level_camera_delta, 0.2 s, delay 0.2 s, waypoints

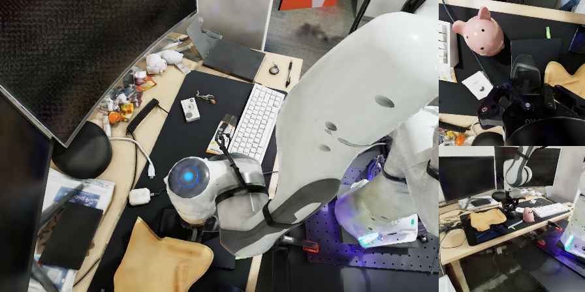R -48 777 172, 1 100 1, -17 1 -99, 65. Camera 839, 0 89 46, 100 0 0

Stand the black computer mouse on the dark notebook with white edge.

R508514494500500502461
